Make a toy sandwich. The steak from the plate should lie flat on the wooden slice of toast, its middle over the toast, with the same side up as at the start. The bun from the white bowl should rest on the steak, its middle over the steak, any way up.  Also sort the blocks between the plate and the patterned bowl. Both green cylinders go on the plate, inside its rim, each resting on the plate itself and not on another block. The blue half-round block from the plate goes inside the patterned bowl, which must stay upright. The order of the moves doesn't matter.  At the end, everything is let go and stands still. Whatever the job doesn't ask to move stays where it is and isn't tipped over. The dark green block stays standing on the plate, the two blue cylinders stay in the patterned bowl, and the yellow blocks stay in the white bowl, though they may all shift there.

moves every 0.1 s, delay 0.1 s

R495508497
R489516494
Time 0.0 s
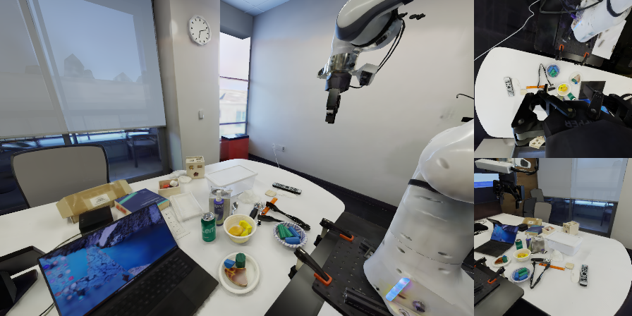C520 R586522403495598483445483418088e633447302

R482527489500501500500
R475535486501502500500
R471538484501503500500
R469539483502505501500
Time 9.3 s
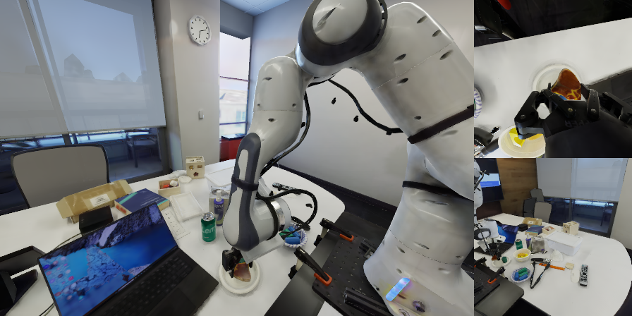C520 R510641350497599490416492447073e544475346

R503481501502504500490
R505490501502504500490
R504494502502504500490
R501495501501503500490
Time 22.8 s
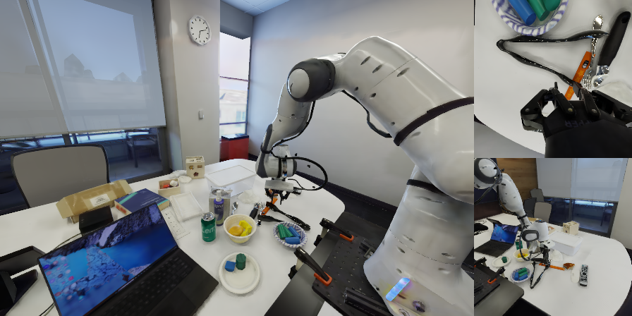C520 R561640448507600507404504527044e560484377

R495483438501484500500
R495482438501483500500
R496482438502483500500
R496482440502483500500
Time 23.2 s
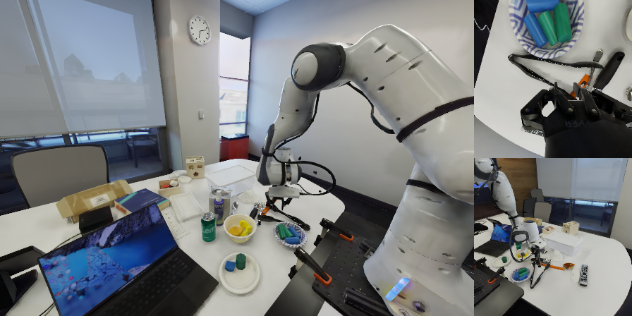C520 R560639433507599509401506512044e560479373

R497484442501485501500
R498485448501488501500
R500486456501490501500
R501486464501492501500
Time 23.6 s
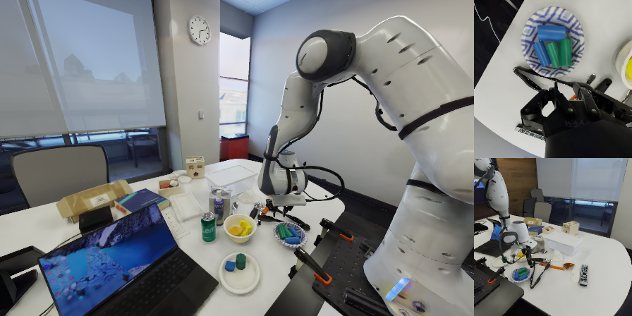C520 R558638419506599512400506499044e561475370

R501486470500493501500
R501487476500494501500
R501489481500496501500
R501490483500497501500
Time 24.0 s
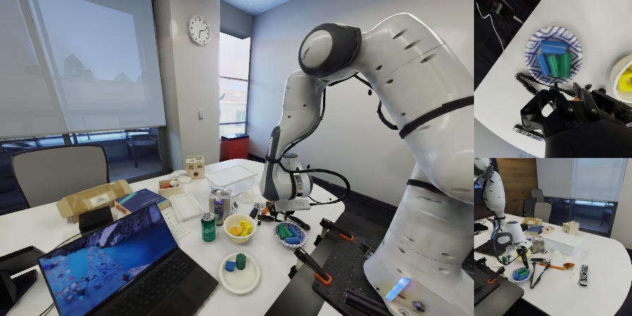C520 R558637411506599513400507494044e561474369

R501492484
R501493484
R501494484
R501494485
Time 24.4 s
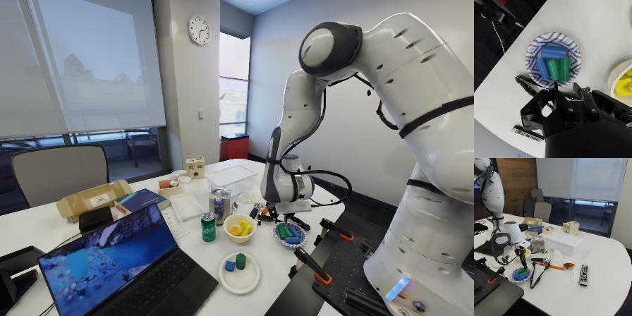C520 R557638408506599513401507492044e561474369

R502493488
R502493491
R502493493
R501493493
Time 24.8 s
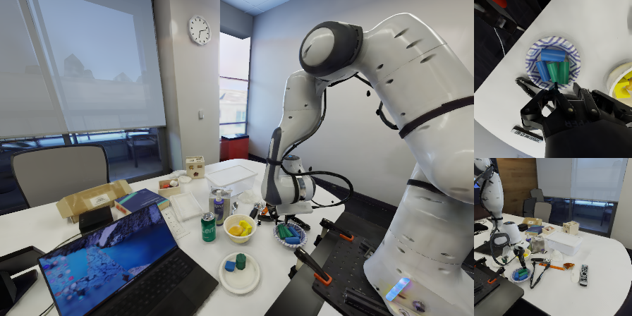C520 R558638407506599513401507492044e561474369

R501493493
R501493494
R501493496
R500494498
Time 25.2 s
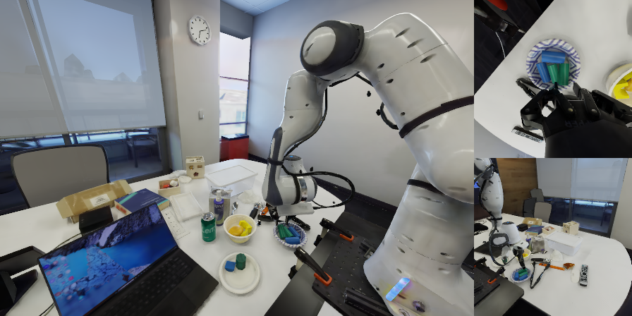C520 R558637406505599513401507492044e562473369

R500496499
hold
hold
hold
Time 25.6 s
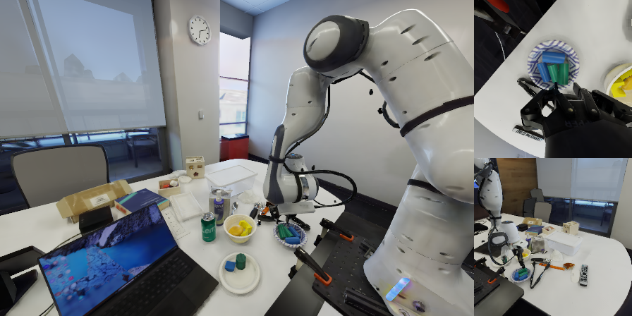C520 R558636405505599513400506492044e563471369

R500502500
R500502500
R500502500
R500502500
R500502500
R500502500
R500502500
R500502500
R500502500
R500502500
R500502501
R499502501
R499501501
R499501501
R499501502
R499507503499500501500
R499514504498501501500
R500519504
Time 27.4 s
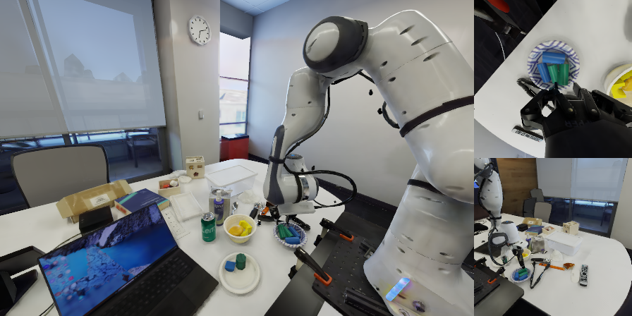C520 R558636405505599513401506491044e563472369

R501522504
R501521502
R500519502
R499513502
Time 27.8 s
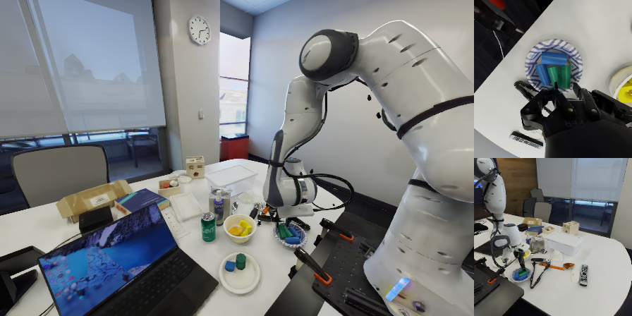C520 R559642406505599510400505492044e563477374

R499508503
R499503503
R499501502
hold
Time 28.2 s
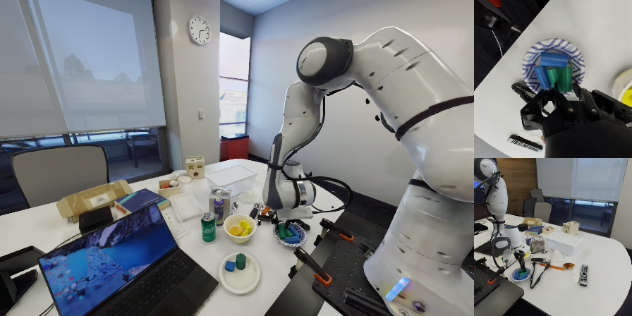C520 R558644406505599510400505492044e563479375

hold
R500501502501500500460
R500501501501500500460
R500500500501500500460
